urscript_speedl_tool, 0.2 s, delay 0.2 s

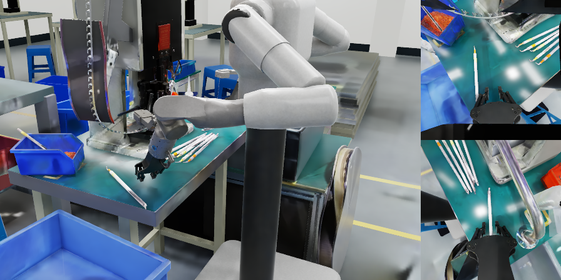R 74 525 1523, -41 85 -34, -64 0 77, 28. L -166 526 1014, -32 81 50, 84 0 54, 29. Camera 818, 1 38 93, 100 -1 0

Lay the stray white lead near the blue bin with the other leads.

speedl(in_tool([0.000, 0.000, 0.000, 0.00, 0.00, 0.00]), a=5) # right
rq_move(157) # right
speedl(in_tool([-0.021, -0.074, -0.007, 0.00, 0.00, -0.01]), a=5) # left
rq_move(157) # left
